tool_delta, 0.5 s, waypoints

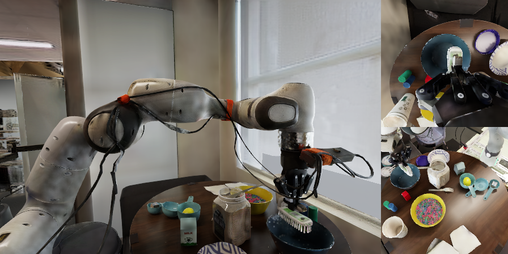R 295 272 523, 0 100 0, -94 0 -35, 13. Camera 416, 0 7 100, 100 2 0

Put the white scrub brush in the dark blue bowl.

R497500527500500500487
